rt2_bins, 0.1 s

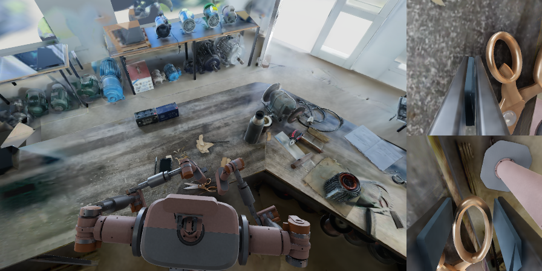R 353 -117 16, -3 13 -99, -98 -18 1, 32. L 414 -22 28, 10 -36 -93, -82 -56 13, 0. Camera -128 -39 1388, 53 3 -84, 7 -100 1

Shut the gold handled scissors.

0 128 128 128 128 128 128 255 126 127 126 128 128 128 255
